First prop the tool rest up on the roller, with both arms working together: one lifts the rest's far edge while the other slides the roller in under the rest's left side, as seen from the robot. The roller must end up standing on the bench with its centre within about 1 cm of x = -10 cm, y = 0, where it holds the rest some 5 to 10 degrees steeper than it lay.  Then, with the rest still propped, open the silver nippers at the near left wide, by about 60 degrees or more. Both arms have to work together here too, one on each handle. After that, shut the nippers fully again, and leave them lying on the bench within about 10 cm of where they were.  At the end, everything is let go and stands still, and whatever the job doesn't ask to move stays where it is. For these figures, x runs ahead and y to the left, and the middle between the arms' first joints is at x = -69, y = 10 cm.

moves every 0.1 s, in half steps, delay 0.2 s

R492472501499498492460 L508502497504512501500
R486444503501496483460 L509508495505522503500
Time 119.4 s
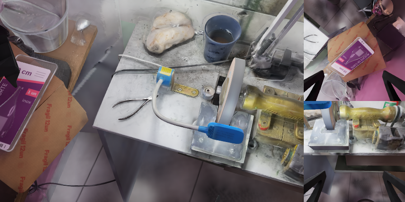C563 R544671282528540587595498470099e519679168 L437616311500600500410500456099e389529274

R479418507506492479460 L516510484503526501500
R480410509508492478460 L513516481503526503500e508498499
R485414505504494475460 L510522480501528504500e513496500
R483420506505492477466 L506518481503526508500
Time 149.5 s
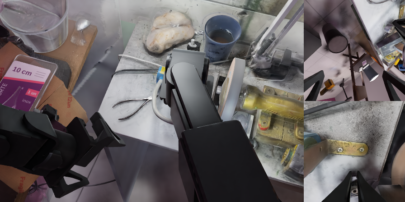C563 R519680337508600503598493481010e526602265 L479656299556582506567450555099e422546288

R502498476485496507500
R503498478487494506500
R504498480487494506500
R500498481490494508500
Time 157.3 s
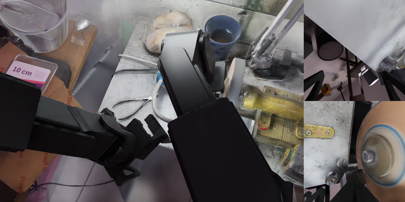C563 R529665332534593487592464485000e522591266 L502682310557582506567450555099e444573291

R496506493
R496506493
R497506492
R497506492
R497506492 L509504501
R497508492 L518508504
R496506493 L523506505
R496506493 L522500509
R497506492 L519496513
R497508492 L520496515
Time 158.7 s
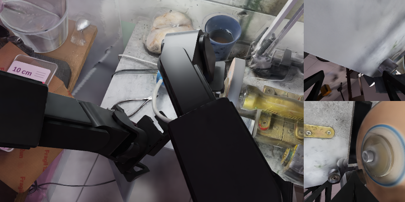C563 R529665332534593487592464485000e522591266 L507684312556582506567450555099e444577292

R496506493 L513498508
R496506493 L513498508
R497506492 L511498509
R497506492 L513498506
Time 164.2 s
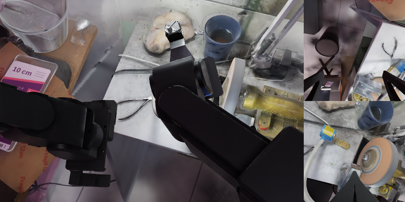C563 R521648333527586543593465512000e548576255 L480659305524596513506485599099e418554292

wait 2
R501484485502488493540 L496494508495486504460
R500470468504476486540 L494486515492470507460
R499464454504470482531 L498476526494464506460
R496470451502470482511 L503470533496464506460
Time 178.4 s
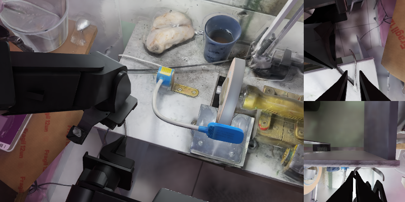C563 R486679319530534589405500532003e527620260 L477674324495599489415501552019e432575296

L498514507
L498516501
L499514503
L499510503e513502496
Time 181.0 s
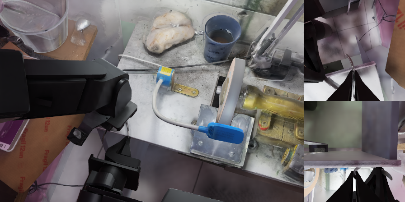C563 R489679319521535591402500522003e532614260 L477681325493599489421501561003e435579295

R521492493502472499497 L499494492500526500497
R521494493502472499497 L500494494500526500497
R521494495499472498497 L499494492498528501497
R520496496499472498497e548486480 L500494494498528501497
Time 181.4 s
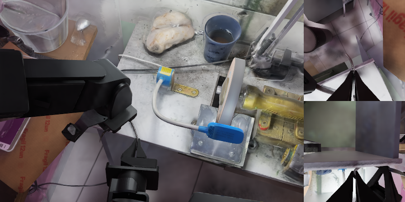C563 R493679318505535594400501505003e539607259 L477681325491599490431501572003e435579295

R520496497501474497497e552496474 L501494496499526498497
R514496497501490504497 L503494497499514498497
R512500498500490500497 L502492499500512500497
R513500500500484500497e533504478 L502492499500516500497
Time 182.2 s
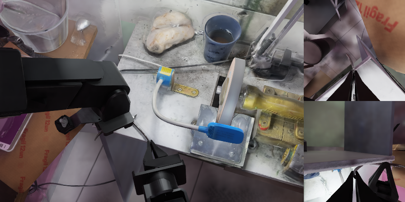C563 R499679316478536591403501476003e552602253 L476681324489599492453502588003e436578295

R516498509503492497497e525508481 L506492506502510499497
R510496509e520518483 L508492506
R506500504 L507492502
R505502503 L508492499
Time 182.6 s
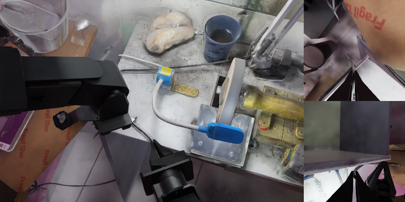C563 R500678317470536588406502467003e556600251 L476680325489599492461503592003e436579295

R505500503 L508492499
R506500504 L508492499
R505500503 L506496498
R503500503 L506498498
R503500503 L506498498
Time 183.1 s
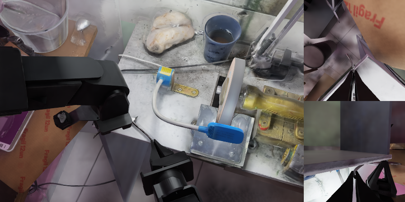C563 R500678317470535589405501467003e557602249 L476680325489599493461502592003e436579295

R503498503 L504498499
R503498503 L504498499
R503498503
R501498504
hold
R496500501500508500497 L503498497500490500497
R494500500500516500497 L506498494500478500497
R485502494498520501497 L501500489499474503497
R480504492496520501497e495548491 L495504485497474503497
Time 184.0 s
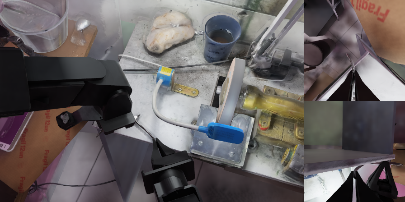C563 R502678318474534591404503472003e557604249 L478680326490599494456501590003e437578295

R478506491497520503497e494554489 L496506482497476503497
R477508489498520507497 L500504481496476501497
R477508489495518504497 L501506483496474501497
R479506494496518501497 L499504485496474501497
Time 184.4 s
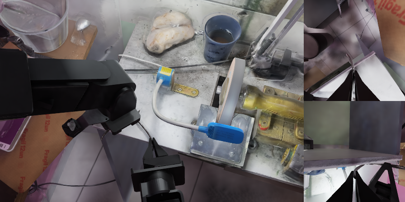C563 R500678317490533594401502489003e555612249 L479680324491599492439500579003e438578294

R479506494499518503497 L499506484496476501497
R478508492499518503497 L501508483496476501497
R479508494497520503497 L501508485496474501497
R478508497497520503497 L503506489496474501497
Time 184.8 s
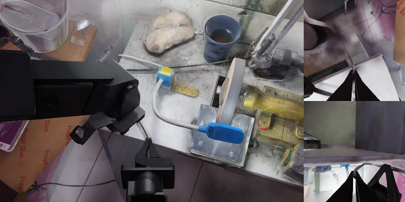C563 R498677317502533594400502501003e551617249 L481679324492599492427500568003e438578294

R478510497497520503497 L503508491496474501497
R480512498496520501497 L505510490496472501497
R482512498496520501497 L508512491496472501497
R483512499496520501497 L508512491496472501497
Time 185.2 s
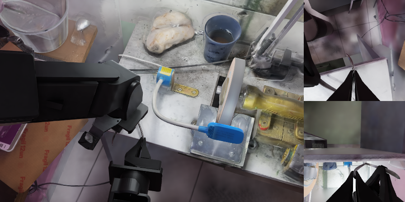C563 R495676317515532593401501516003e545625250 L482678323493599491415499553003e439578294

R487518498497512503497 L504518492496484501497
R491524499 L497524492496494499497
R494520496 L496520493
R494514494 L493516492
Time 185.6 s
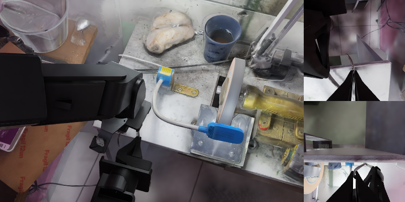C563 R493677318525532591404501526003e539630250 L484679323494599490409499541003e441579293

R494512496 L493512492
R494512496 L493512492
R496510495 L493512492
R496512493 L493512492
R496510495 L494510494
R497506497 L494508496
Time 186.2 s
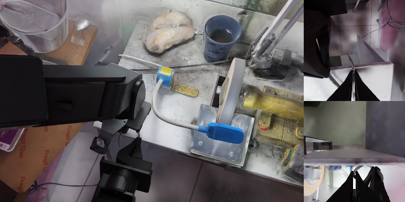C563 R493678318525533591404500527003e539631250 L484680323495599490409499540003e441580293

L495504497
L497502497
L497502497
L497502499
L497502499
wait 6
R500500500499500498517 L497502499500500500515
R500500500500500500517 L497502499500500500515
R497500499500500500514 L498502501500500500512
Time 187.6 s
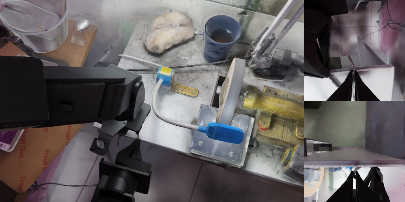C563 R493679317525534591404500527004e539632250 L484680322495599489408500540004e441581294

R491498497
R491496497
R491496499
R491496499
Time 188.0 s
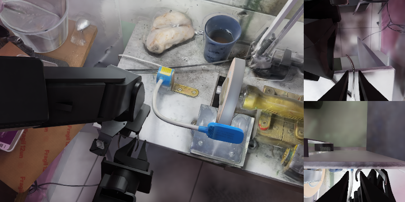C563 R494680318526534590404501528019e539632250 L484681322494599488408500540016e441581294

R493498498 L500500500
R495500497 L498498501
R496496487 L500484500
R492490475 L500470500
R487492467 L498444501
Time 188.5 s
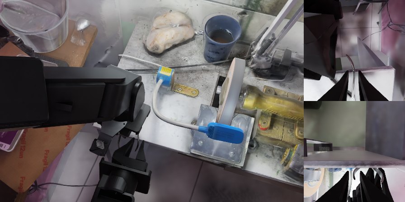C563 R493679317526533591404501527019e539632250 L484681322494599488408500540016e441580294

R490496463 L496420501
R501492464499494503500 L495396510506500498500
R506488466499490503500 L492392513508498497500
R523486467499490498500 L490402501
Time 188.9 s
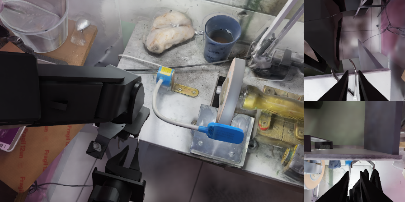C563 R489677311524533591403501525019e539633249 L483674319494599485409500541016e439575293

R530488471499484498500e551456495 L489410497
R530480482501482497500e553440501 L491416499
R537472492504486494500 L492424503
R529482492503488497500 L495436504
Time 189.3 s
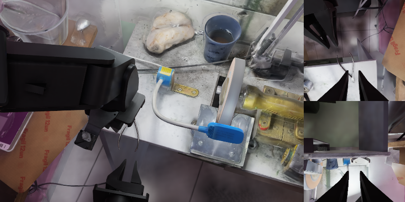C563 R490676305514536592401499516019e545630247 L481660317494599486409500541016e434564292

R521494487499490498500 L495446504
R526490489501490497500 L496460508
R525484494503490497500 L499470511
R530484494503490497500 L499476511e484496503
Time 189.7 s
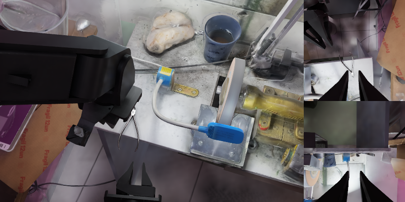C563 R493673303506536593400500507019e551622247 L480652316494599486409500542016e431558291

R525488494501492497500 L499478511e482496504
R525490492501492497500 L501482508
R521488493503492497500e520462497 L497490505
R525488494503492497500e520462497 L498490507
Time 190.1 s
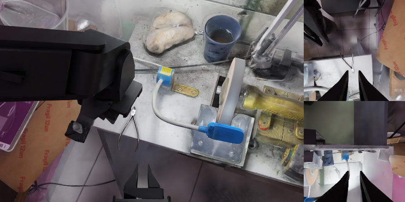C563 R495671301498535594400499498019e556616246 L480649317495599487409501541016e429557291

R521492499 L499492504
R519496500 L499494504
R513498500 L501494504
R511498501 L499494504
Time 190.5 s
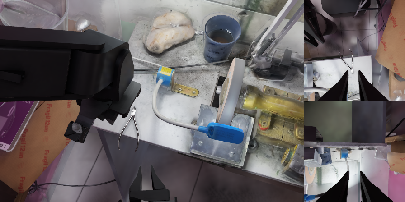C563 R497670300495535594400500494019e558611246 L480650317495599487409500541016e429557291

R511498501 L499496504
R511498503 L499496504
R511498503 L501496504
R507498502 L503496501
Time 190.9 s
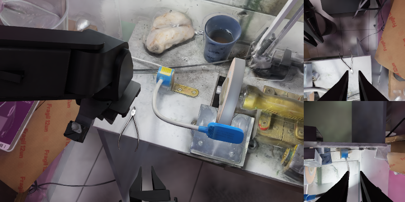C563 R497670300495534594400500494019e558611246 L480650317494599487409500541016e429557291

R505498503 L503496501
hold
hold
hold
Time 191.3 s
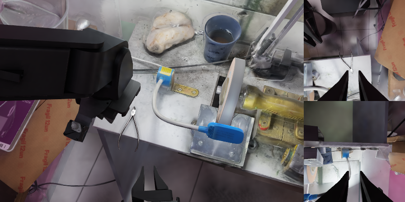C563 R498670300495534594400501495019e559611246 L480649317495599488409500540016e429556291

hold
hold
hold
hold
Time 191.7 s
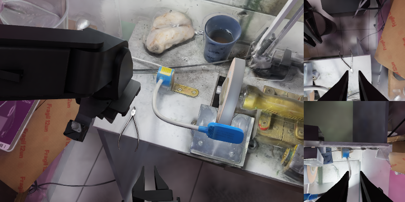C563 R499670300495534594400501495019e559611246 L480649317495599488409500540016e429556291

hold
hold
hold
hold
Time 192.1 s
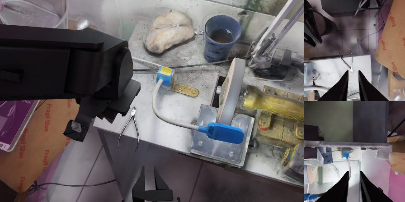C563 R499670300495534594400501495019e559611246 L480649317495599488409500541016e429556291

hold
hold
hold
hold
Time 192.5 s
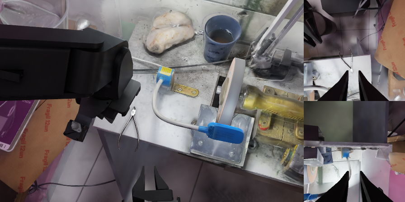C563 R499670300495534594400501495019e559611246 L480649317495599488409500541016e429556291

done
